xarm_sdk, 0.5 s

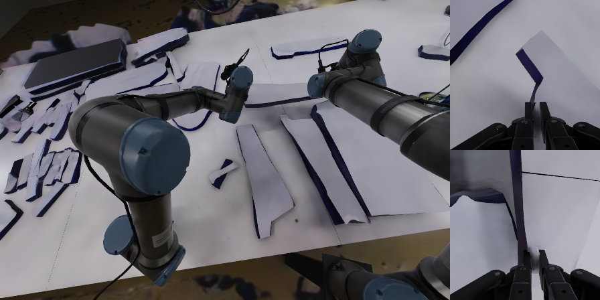R 796 -323 160, 37 -10 -92, 90 26 34, 10. L 727 124 167, 62 17 -77, 61 -71 34, 9. Camera 75 -3 763, 45 19 -88, 21 -97 -10
right.set_servo_cartesian([796.2, -323.1, 159.8, 160.0, 10.9, 102.3])
right.set_gripper_position(93)
left.set_servo_cartesian([727.0, 124.2, 167.2, 156.1, -32.9, 54.2])
left.set_gripper_position(91)

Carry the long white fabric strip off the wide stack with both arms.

right.set_servo_cartesian([882.1, -257.4, 81.3, 160.0, 10.8, 115.2])
right.set_gripper_position(0)
left.set_servo_cartesian([712.7, 163.9, 90.6, 155.6, -32.9, 67.3])
left.set_gripper_position(1)
